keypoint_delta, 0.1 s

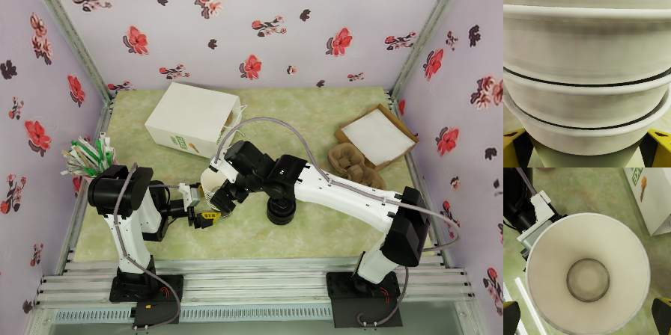R -70 748 392, -56 76 33, 51 1 86, 92. L -115 897 404, 97 12 21, 22 -3 -98, 74. Camera 965, 0 86 51, 100 0 0

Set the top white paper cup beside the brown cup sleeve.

R500500500498500496503500504 L495502500498499500503501491
